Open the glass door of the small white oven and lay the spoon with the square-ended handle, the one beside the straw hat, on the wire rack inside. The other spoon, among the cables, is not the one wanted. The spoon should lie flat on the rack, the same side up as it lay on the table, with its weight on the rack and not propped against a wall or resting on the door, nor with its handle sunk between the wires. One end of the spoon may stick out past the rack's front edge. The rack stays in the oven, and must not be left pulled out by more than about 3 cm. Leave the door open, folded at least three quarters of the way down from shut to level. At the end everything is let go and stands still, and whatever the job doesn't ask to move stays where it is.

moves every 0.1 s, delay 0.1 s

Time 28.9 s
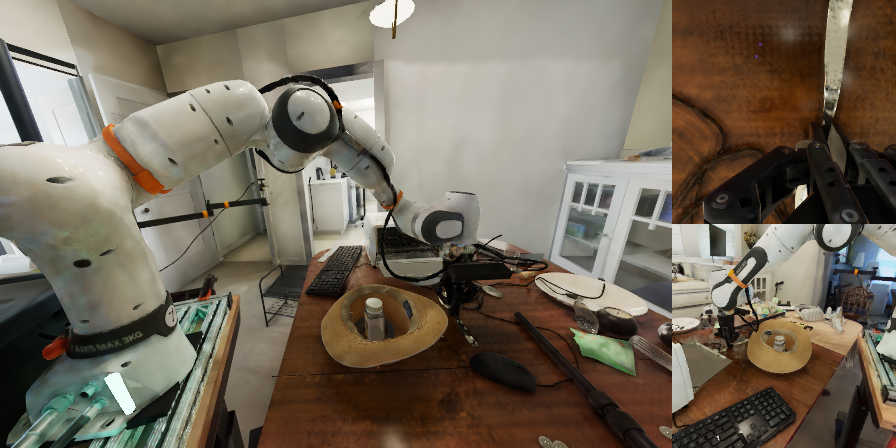C516 R583610386499600495400499501012e486482364

R502498500
R501498499
R500498499
R500498499
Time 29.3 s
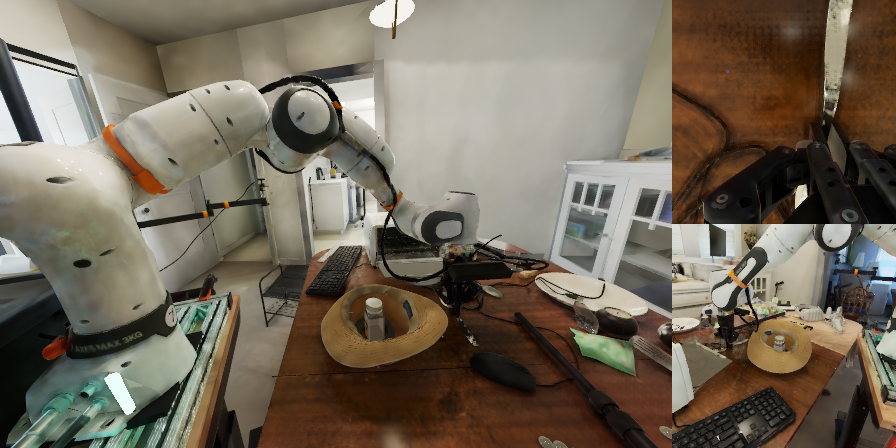C516 R584610386500600495400500501012e486482364

R499498499
R499498500
R499498500
R499498500
R499498500
R499498500
R499498500500500500529
R499498500500500500529
R499498500500500500528
R499499499500500500519
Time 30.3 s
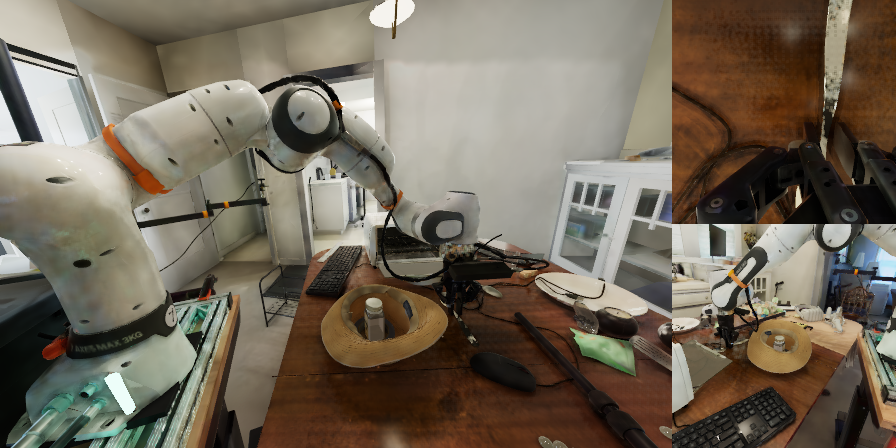C516 R584609386500600495400500501030e486482364

R498500499500500500510
R498501499
R498501499
R498501499
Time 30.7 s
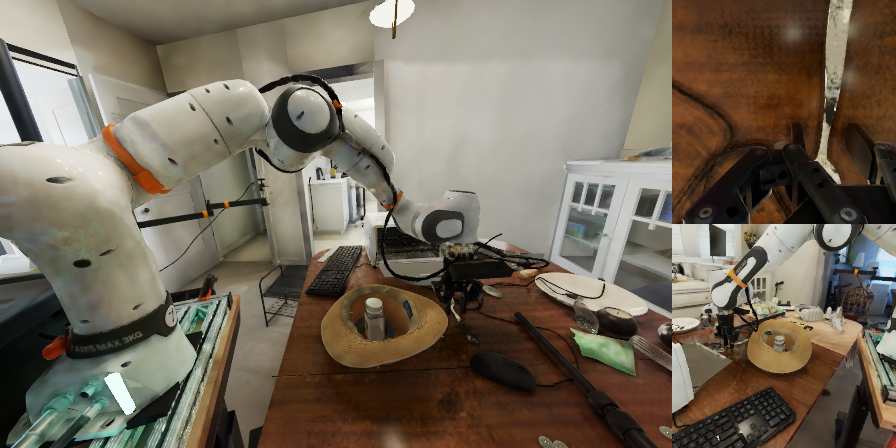C516 R584609386500600495400500501040e486482364

R498501499
R498501499
hold
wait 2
R499497499504500500500
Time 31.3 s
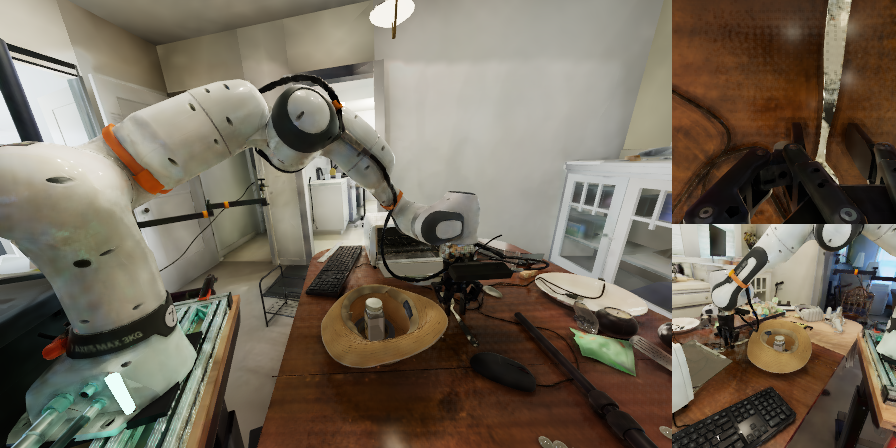C516 R584610386500600495400500501040e486482364

R499496498508500500500
R499494496515500500500
R499492494521500501500
R499491492525500501500
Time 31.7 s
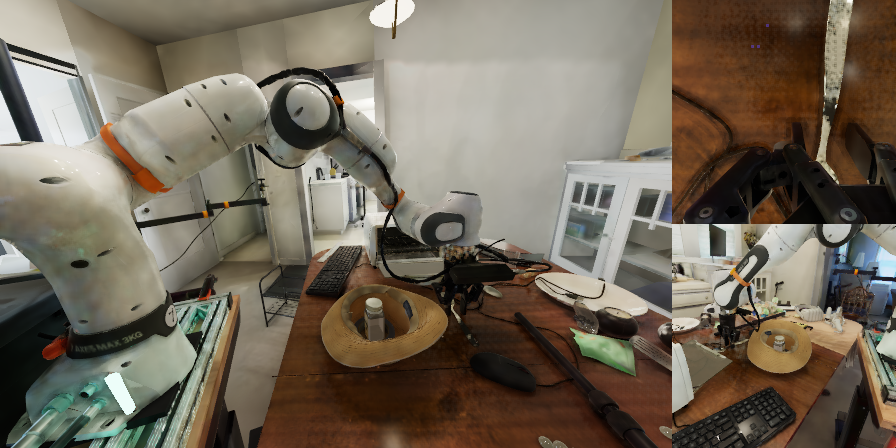C516 R584609385501600503400501502040e487479359

R498489491526500501500
R498491493527499500500
R498493494527499500500
R498497495527500499500
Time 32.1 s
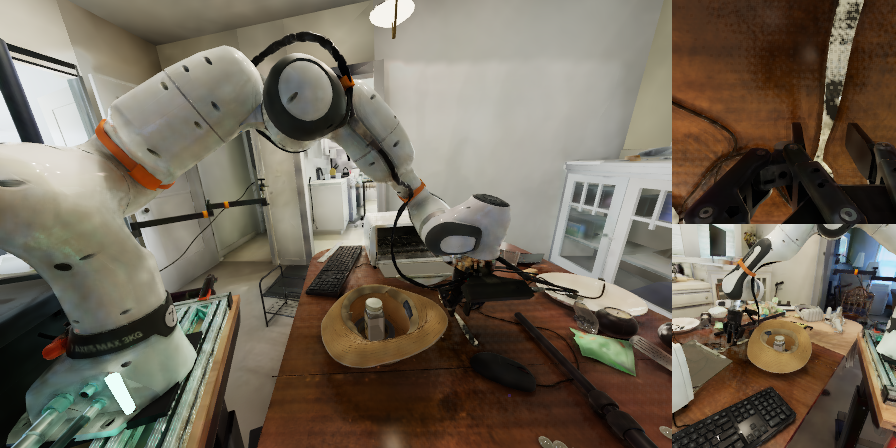C516 R584607382500597525400499502040e490475349

R499500494527500499500
R500501496520500499500
R502503496519500499500
R502505498520500499500
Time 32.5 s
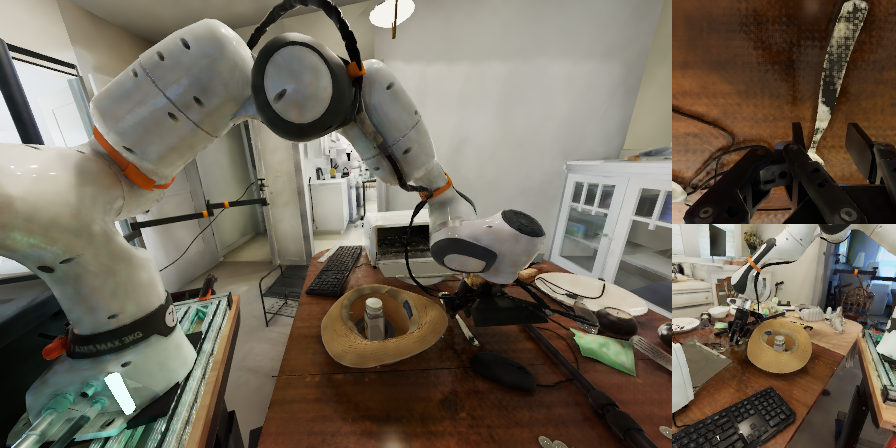C516 R584606379500588547400500501040e493474335

R502506500517500499500
R502509498516500500500
R503510497515501500500
R504508500512500500500
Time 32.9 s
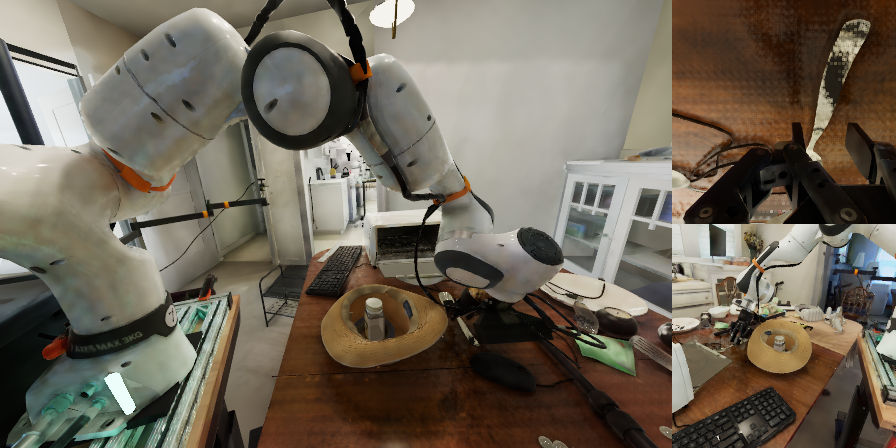C516 R583607379501582557400500501040e494476329

R506507500509500500500
R507505501507500500500
R509503503506501500500
R509503503506501500500
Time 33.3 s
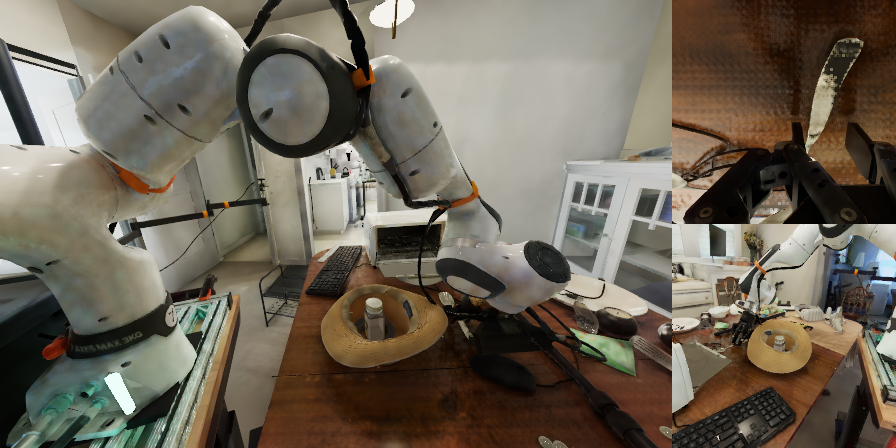C516 R582608379500580560400500501040e495478326

R509503501506501500500
R509503499505501499500
R509503498503500499500
R507501498
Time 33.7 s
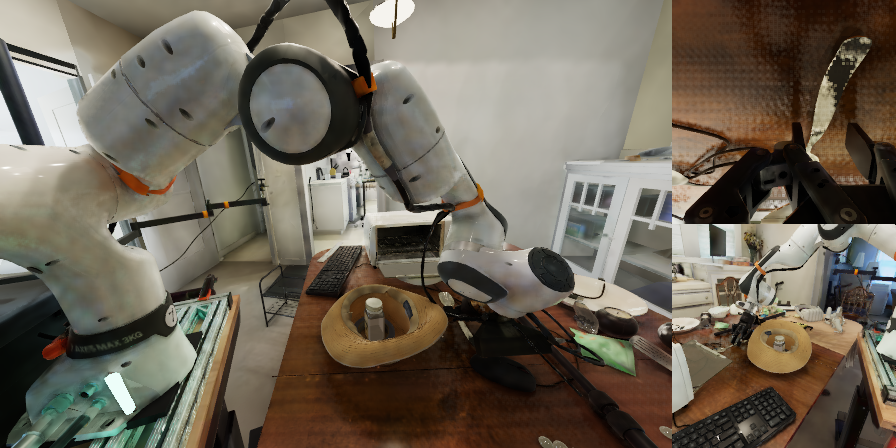C516 R583609379501577564400500502040e495480325

R505499500
R502499501
hold
hold
